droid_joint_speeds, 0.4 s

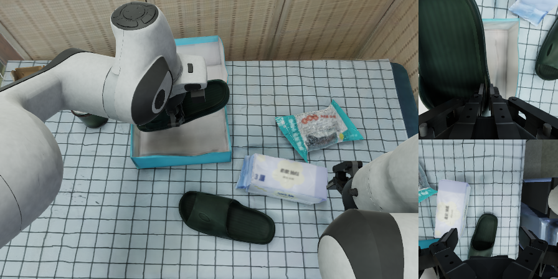R joints 0 -40 0 -154 0 113 45, 327 -250 304, -2 1 -100, -100 0 2, 85. L joints 3 16 -21 -113 0 130 24, 577 58 201, 0 -10 -100, -100 -7 1, 6. Camera 254 -18 849, 37 0 -93, 0 -100 0

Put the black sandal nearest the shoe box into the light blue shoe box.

[0.00, 0.00, 0.00, 0.00, 0.00, 0.00, 0.00, 0.00, -0.01, 0.21, 0.04, 0.00, 0.06, 0.19, 0.01, 1.00]
